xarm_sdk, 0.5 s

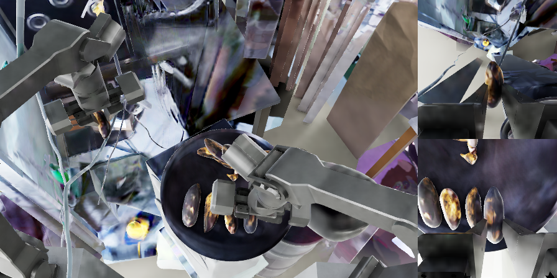R 150 -102 45, 2 16 -99, -5 -99 -16, 19. L 308 216 120, 3 6 -100, 53 -85 -4, 17. Camera -81 -28 810, 46 3 -89, 6 -100 0
right.set_servo_cartesian([150.1, -101.6, 45.0, -170.6, -0.9, -2.9])
right.set_gripper_position(190)
left.set_servo_cartesian([308.4, 215.8, 120.2, -177.9, -3.4, 31.7])
left.set_gripper_position(169)

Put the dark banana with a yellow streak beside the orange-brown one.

right.set_servo_cartesian([150.3, -101.9, 17.9, -170.7, -1.1, -2.7])
left.set_servo_cartesian([308.7, 215.8, 120.2, -177.9, -3.4, 31.7])
left.set_gripper_position(162)
